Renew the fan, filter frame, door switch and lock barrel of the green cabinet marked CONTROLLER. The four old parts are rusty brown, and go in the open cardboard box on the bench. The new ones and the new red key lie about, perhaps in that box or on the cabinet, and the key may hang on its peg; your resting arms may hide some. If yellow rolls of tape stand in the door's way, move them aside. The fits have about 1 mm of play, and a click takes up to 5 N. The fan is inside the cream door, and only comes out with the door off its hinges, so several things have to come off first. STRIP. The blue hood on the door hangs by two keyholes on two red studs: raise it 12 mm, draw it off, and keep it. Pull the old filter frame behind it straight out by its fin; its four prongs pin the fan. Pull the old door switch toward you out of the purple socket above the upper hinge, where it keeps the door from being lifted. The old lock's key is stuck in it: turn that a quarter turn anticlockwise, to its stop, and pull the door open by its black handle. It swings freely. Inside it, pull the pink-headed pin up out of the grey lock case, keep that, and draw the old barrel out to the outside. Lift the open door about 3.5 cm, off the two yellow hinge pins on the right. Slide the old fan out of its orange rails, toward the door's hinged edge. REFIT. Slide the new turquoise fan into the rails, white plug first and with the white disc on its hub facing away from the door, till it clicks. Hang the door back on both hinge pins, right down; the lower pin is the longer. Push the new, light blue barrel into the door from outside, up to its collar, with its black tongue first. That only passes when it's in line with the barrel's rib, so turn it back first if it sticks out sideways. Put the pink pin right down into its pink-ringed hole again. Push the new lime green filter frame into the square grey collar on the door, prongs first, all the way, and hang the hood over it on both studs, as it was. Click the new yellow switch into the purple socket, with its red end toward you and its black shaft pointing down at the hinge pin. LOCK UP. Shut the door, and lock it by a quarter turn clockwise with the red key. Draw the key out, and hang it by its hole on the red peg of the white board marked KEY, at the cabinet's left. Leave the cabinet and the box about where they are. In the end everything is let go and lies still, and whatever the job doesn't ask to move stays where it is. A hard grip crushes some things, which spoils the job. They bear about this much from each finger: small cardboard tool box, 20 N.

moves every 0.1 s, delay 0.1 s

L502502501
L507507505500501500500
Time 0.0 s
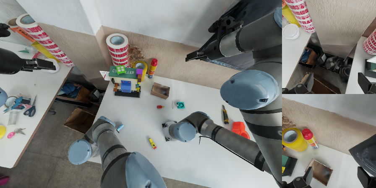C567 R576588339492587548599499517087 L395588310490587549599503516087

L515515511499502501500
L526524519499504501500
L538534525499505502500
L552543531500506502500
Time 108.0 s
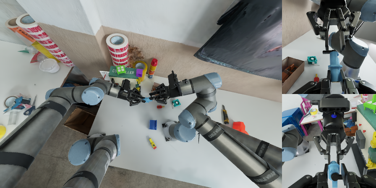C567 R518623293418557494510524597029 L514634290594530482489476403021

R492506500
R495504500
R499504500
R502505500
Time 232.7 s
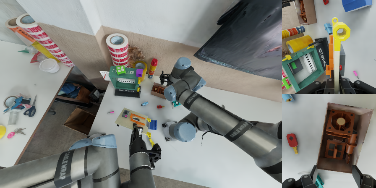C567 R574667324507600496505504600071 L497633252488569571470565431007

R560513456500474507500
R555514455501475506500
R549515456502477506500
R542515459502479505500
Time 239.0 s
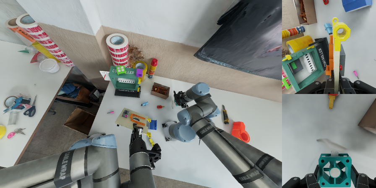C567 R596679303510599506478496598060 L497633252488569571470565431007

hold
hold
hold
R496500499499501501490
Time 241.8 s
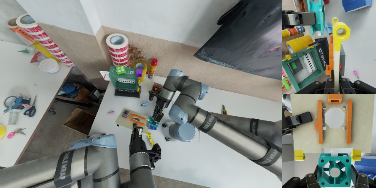C567 R526639257471564429515577562060 L497633252488569571470566431007

hold
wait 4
R498503498
R496506496
R493508494500500499490
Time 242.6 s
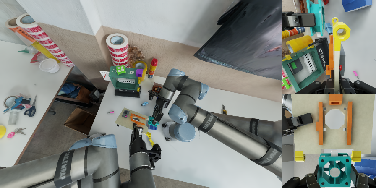C567 R526639257470564429515576563060 L497633252488569571470566431007

R492510492
R493508494
R493507495
R494506496
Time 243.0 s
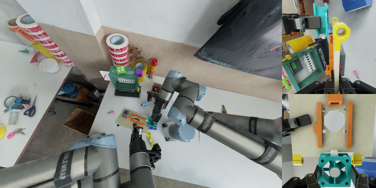C567 R524641256471564429515576563060 L497633252488569571470566431007

R493504498
R492503499
R491502500
R491501501
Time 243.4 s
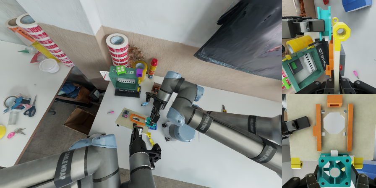C567 R522642256471564429515576563060 L497633252488569571470566431007

R493501501
R493500501
R493499501
R493499501
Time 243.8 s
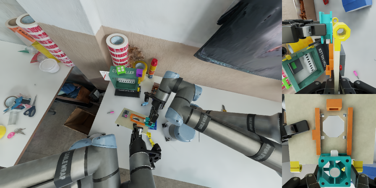C567 R520642256471564429515576563060 L497633252488569571470566431007

R493499501
R494499502500499500490
R494499501
R495499501
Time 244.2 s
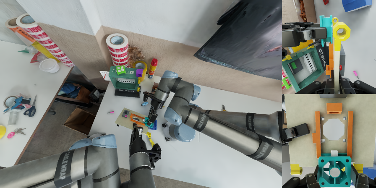C567 R519642257471564429515576563060 L497633252488569571470566431007

R495500501
R496500501
R496500501
R496500501
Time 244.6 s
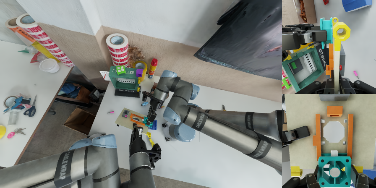C567 R517642257471564429515576563060 L497633252488569571470566431007

R496500501
R496500501
R496500501
R496500501
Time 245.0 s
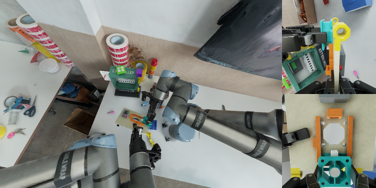C567 R517642257471564429515576563060 L497633252488569571470566431007

R496500501
R496499501500500501490
R496499500
R497499500
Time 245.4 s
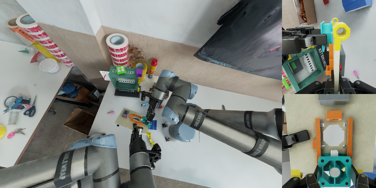C567 R516642258471564429515576563060 L497633252488569571470565431007

R498500500
hold
hold
hold
